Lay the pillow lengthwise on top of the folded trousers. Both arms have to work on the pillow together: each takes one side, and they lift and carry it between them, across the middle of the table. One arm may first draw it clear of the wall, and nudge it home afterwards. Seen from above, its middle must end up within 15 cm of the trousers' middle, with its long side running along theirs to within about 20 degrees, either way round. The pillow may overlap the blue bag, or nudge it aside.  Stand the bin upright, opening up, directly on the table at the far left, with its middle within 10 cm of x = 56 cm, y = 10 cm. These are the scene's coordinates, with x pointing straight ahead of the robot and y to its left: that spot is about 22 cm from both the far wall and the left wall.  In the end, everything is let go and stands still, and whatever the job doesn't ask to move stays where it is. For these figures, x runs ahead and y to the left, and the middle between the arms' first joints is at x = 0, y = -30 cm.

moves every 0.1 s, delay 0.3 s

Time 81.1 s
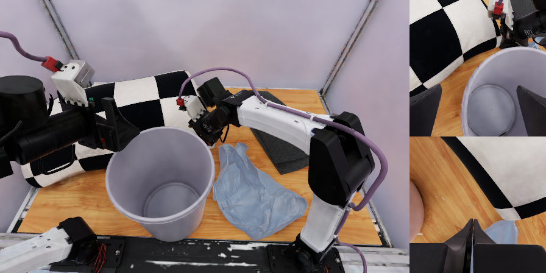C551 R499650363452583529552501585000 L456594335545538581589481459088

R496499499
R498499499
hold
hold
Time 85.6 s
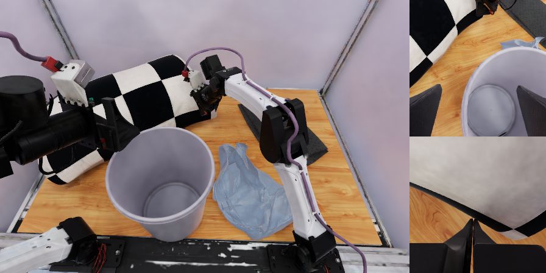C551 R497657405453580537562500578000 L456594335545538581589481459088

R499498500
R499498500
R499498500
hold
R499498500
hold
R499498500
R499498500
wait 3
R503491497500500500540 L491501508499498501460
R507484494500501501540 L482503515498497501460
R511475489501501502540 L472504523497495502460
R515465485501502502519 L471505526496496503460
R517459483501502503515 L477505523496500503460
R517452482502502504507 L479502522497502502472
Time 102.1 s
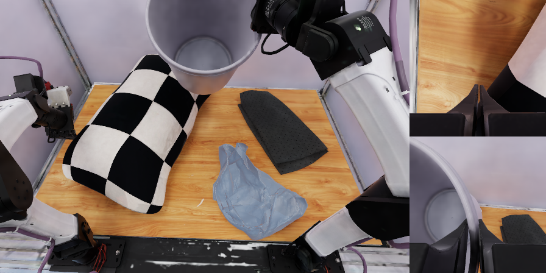C551 R528551381485508598598509515011 L392648368493584553599499515000

R495511504497499498490
R495510504497499498490
R497508502
R499505500
R500502498
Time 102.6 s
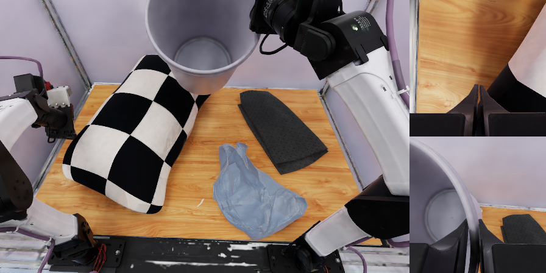C551 R528552382485509598598509515011 L392648368493585553599499515000

R501501498
R501501498
hold
hold
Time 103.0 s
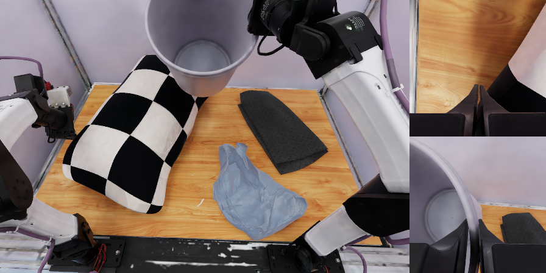C551 R527554383485510598599509514011 L392648368493585553599499515000

R500498499
R500498499
R500498499 L510499495501499499500
R500498499 L519500488
R501498499 L531501480501498498500
R501498499 L541500472500497496500
R500498499 L534499476500496496500
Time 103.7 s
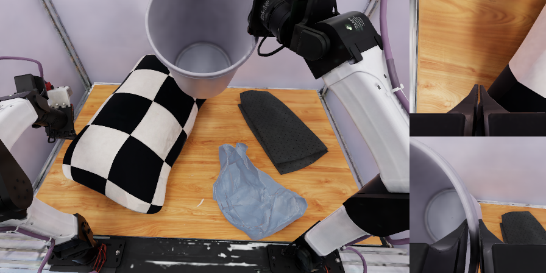C551 R527555383485511598599508514011 L393648368493584553599499515000

R500498499 L530498476500493498500
R500498499 L526498478500492499500
R501498499 L525498479500492500500
R501498499 L522497481500492500500
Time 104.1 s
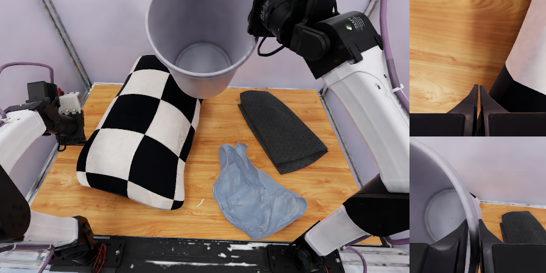C551 R527555383485511598599508514011 L404649362496584554599497513000

R500498499 L516498483499491501500
R500498499 L512498486500491501500
R500498499 L509498488500492501500
R501498499 L505497490500493501500
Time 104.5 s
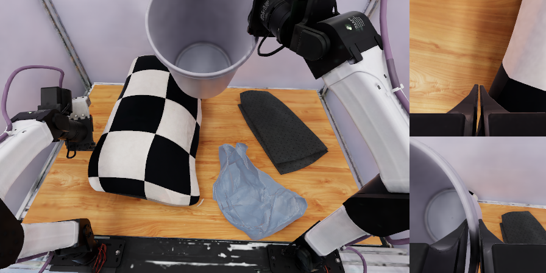C551 R527555383485511598599508514011 L412649357494584554599497515000

R501498499 L504497491500493501500
R501498499 L504497491501494501500
L506497491501495501500
L506497491501495501500
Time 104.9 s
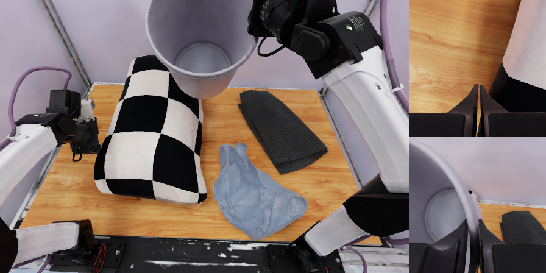C551 R527555383485511598599508514011 L416649354492584553598498519000

R500498499 L504497493501495501500
L501497495501495500500
L499497496501496500500
L498497496501496500500
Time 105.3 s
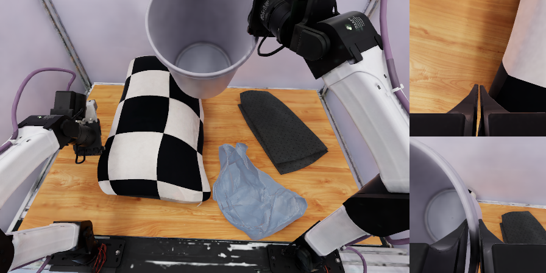C551 R527555383485511598599508514011 L418649353491584553598498521000

L498497497501497501500
L498497497501497501500
L498497497
L498498498
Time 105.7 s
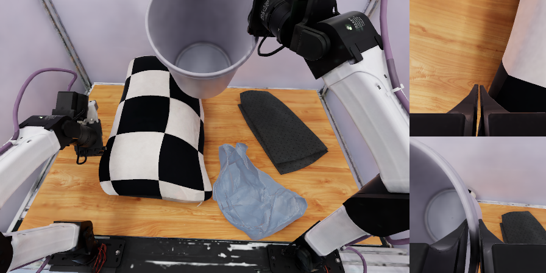C551 R527554383485511598599508514011 L419649352490585553598498522000

L498498500
L498499501
L498500501
L498500501
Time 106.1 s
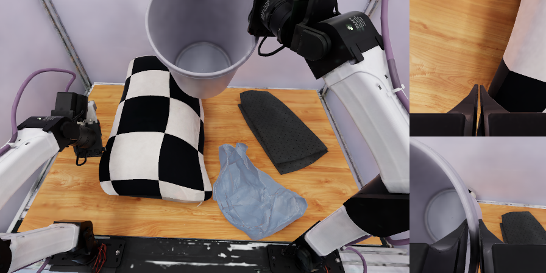C551 R527554383485511598599508514011 L419648351489584553597497524000

hold
hold
hold
L495489501502501500540
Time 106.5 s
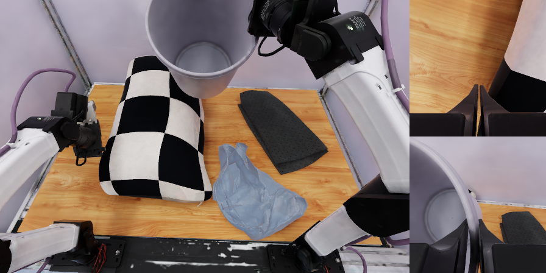C551 R527554382485511598599508514011 L419648351488584553597498525000

L490478501503502500540
L486459500506503500540
L483441503509504499519
L492427505513507499515
L503424503514509499507
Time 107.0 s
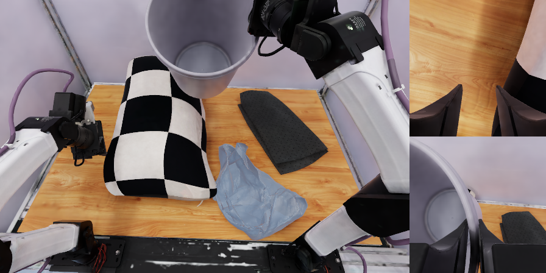C551 R527554382485511598599508514011 L416647350487584552597500525040

L520429501514511499500
L529433500514510499500
L537435501514510500500
L539436502515508500500
